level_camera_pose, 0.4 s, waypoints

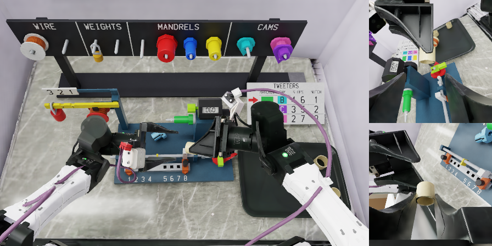R 53 697 291, -88 37 29, 46 78 41, 30. L -12 699 292, 100 0 -8, -7 51 -86, 66. Camera 951, 2 89 46, 100 -3 0
R513674323412537529546578541030 L497675323600500492493551414066

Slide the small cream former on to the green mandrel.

R513673323411536529546578542000 L503675323600500492493551414066
